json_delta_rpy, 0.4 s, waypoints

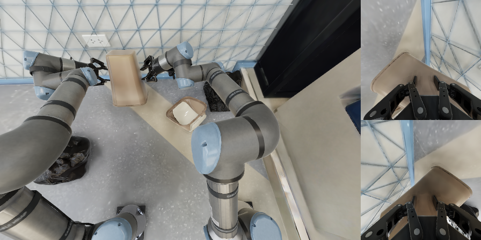R 742 222 197, 14 76 -63, -92 -13 -36, 52. L 736 408 198, 35 -64 -68, 85 -8 52, 53. Camera 179 39 823, 40 -3 -92, -3 -100 2

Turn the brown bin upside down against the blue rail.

{"right": {"position": {"x": 15.9, "y": 7.7, "z": -11.9}, "rotation": {"roll": 0.8, "pitch": -19.3, "yaw": 0.1}}, "left": {"position": {"x": 18.0, "y": -0.6, "z": -13.7}, "rotation": {"roll": 0.5, "pitch": -19.4, "yaw": -0.3}, "grip": 0.60}}
